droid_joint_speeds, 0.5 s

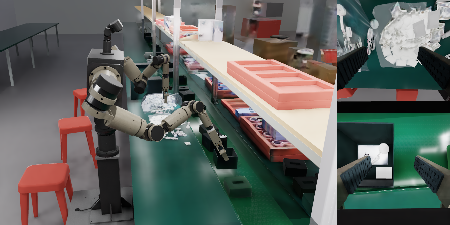R joints 153 -105 63 51 0 -84 -145, 596 -309 64, 47 -3 -88, -7 -100 0, 68. L joints -128 -72 120 -116 -42 133 -49, 378 453 130, -3 2 -100, 1 -100 -2, 76. Camera 93 -1769 858, 13 93 -34, 99 -14 0

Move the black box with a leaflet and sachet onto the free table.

[0.00, 0.00, -0.01, -0.04, 0.01, 0.04, 0.00, 0.61, 0.00, 0.00, 0.00, 0.00, 0.00, 0.00, 0.00, 0.00]
